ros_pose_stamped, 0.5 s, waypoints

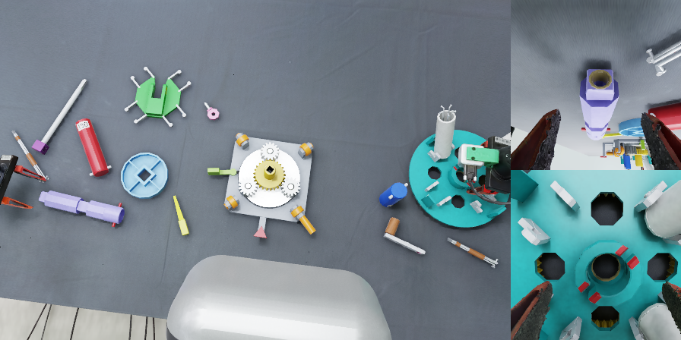R 458 -413 80, 2 26 -96, 100 -8 0, 75. L 324 515 56, -8 -57 -82, 99 -14 0, 55. Camera 159 23 1027, 26 3 -96, 10 -99 0
right_pose: {position: {x: 0.4581, y: -0.4133, z: 0.0796}, orientation: {x: -0.728, y: -0.672, z: -0.098, w: 0.089}}
right_gripper: {position: 0.0753}
left_pose: {position: {x: 0.3241, y: 0.5151, z: 0.0564}, orientation: {x: 0.719, y: 0.625, z: -0.231, w: 0.198}}
left_gripper: {position: 0.0555}

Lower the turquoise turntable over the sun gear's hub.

right_pose: {position: {x: 0.4602, y: -0.4111, z: 0.0661}, orientation: {x: -0.726, y: -0.675, z: -0.097, w: 0.089}}
right_gripper: {position: 0.0764}
left_pose: {position: {x: 0.3241, y: 0.5152, z: 0.0564}, orientation: {x: 0.719, y: 0.626, z: -0.231, w: 0.197}}
left_gripper: {position: 0.0566}
